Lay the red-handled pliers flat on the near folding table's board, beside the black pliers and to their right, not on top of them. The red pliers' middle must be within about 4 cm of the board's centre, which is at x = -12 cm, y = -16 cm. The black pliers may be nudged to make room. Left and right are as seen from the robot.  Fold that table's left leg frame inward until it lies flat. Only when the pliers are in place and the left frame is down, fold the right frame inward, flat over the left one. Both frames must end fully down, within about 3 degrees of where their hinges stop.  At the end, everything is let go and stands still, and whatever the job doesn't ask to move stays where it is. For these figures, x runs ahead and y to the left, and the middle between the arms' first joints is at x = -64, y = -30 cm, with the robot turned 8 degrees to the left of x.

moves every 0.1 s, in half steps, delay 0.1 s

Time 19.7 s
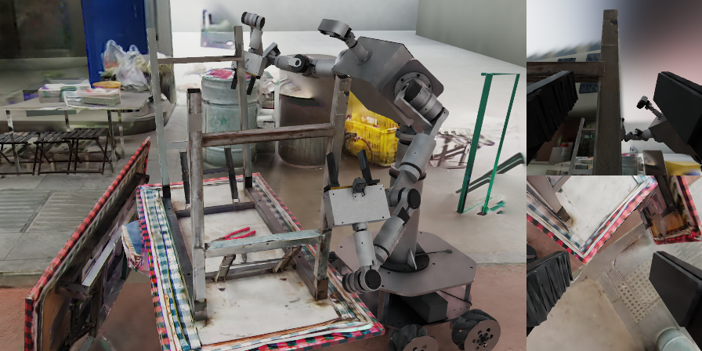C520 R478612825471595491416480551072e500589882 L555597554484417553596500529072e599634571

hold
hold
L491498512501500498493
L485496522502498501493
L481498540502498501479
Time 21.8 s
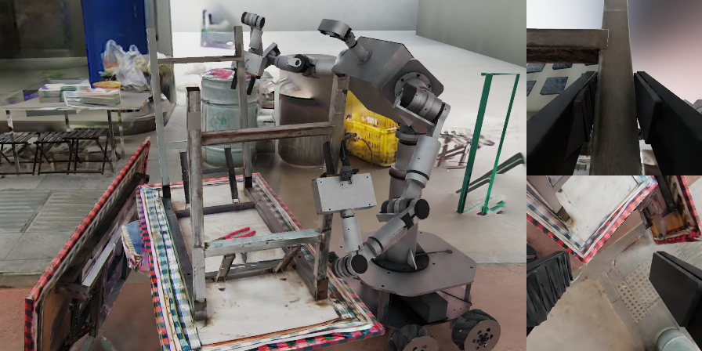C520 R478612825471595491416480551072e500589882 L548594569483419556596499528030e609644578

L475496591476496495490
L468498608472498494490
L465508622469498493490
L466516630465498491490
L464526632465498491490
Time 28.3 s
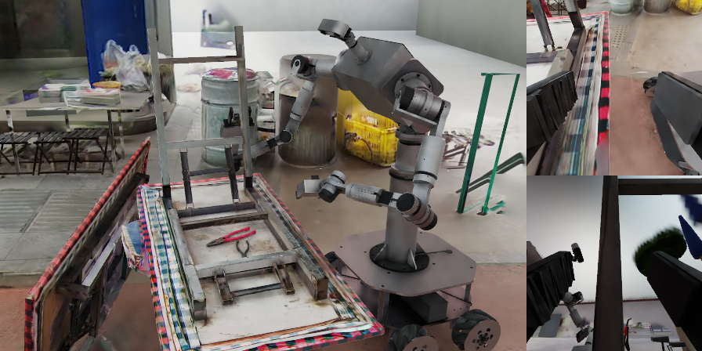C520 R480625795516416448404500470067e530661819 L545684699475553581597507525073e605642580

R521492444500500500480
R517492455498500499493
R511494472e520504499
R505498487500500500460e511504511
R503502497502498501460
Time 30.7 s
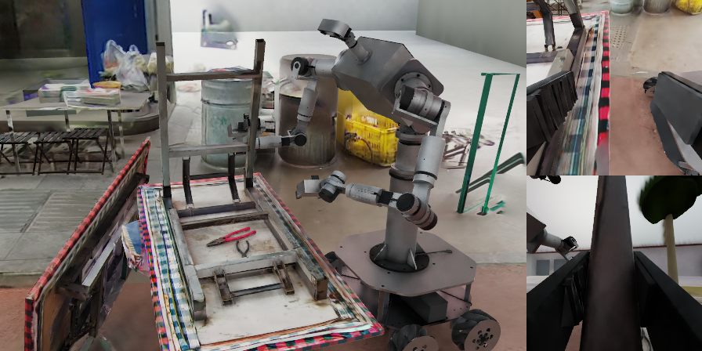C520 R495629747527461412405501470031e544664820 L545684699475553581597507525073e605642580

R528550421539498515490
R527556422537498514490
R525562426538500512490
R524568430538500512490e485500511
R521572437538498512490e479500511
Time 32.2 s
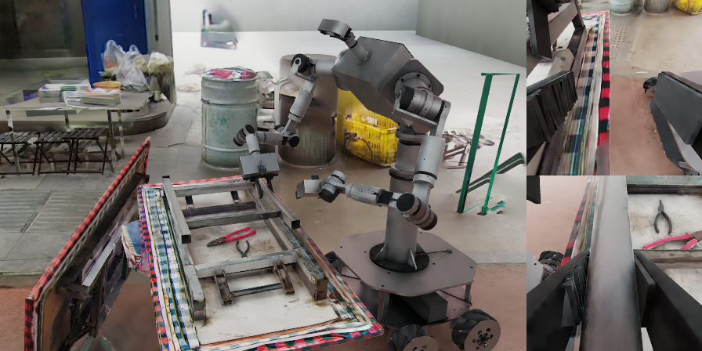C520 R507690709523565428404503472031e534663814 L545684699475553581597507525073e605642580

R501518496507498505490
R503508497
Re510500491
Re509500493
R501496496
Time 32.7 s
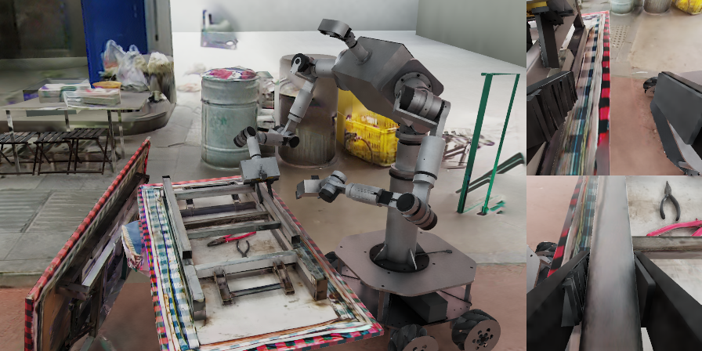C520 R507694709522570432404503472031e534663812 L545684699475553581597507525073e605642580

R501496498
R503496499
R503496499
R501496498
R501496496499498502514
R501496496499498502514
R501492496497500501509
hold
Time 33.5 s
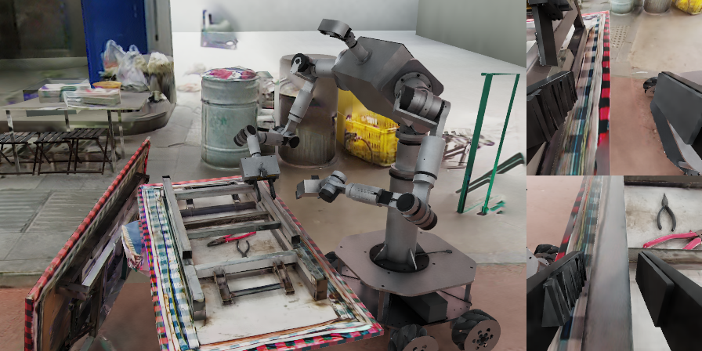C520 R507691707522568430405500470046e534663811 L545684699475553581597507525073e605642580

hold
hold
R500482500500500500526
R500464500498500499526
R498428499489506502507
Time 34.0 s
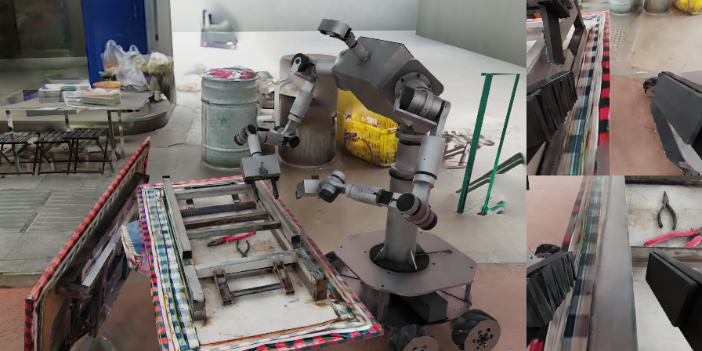C520 R508690707522568430404501471069e535663811 L545684699475553581597507525073e605642580

R499398502482510504500
R503408503474514505500
R504428506470516506500e562512528
R509462510480512503500e555508523
R508478507487508501500
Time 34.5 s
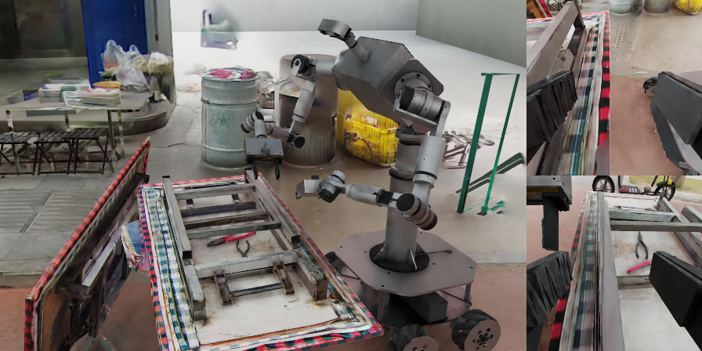C520 R508668708512553416402492481072e541665814 L545684699475553581597507525073e605642580

R504492506496502500500
hold
hold
hold
hold
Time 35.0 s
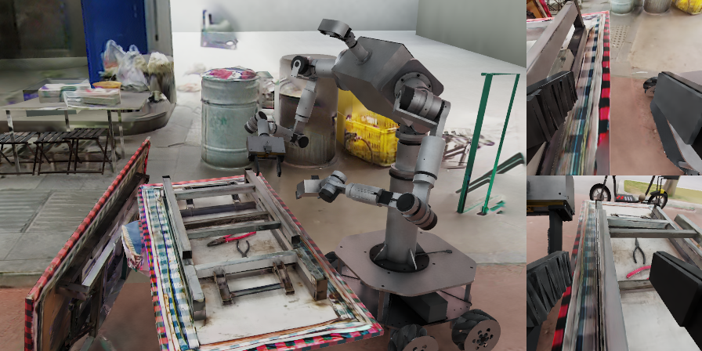C520 R509666708510550414402491484072e545665816 L545684699475553581597507525073e605642580

hold
hold
hold
hold
hold
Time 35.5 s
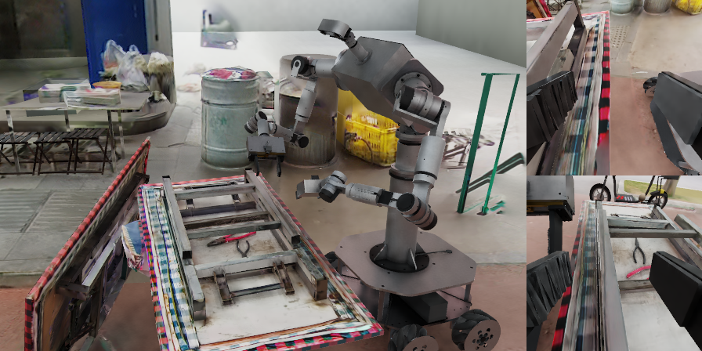C520 R509666708510550414402491484072e545665816 L545684699475553581597507525073e605642580

hold
hold
hold
hold
hold
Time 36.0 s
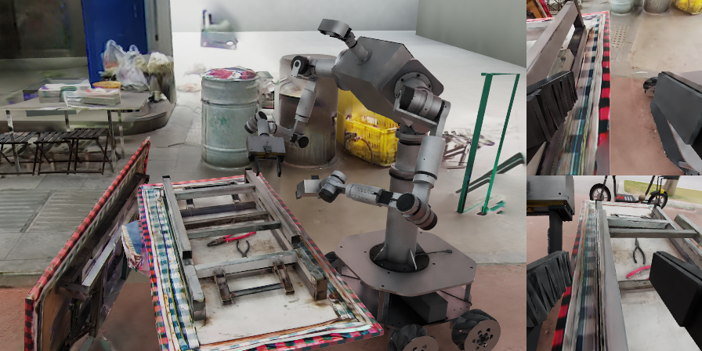C520 R509666708510550414402491484072e545665816 L545684699475553581597507525073e605642580

done
